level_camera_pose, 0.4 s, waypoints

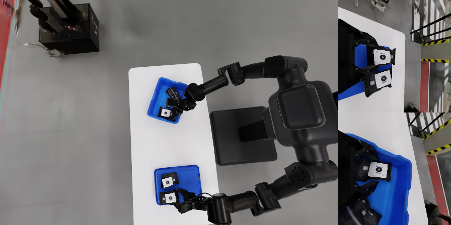R -18 1254 288, -57 82 -6, 5 11 99, 81. L 31 1163 -276, -64 77 -6, -10 0 100, 66. Camera 1282, 0 97 23, 100 0 0
R496814322443582494505511599081 L508791181436577494490500600066

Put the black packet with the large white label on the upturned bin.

R496815323443582494505511599080 L508793181436577494491500600025
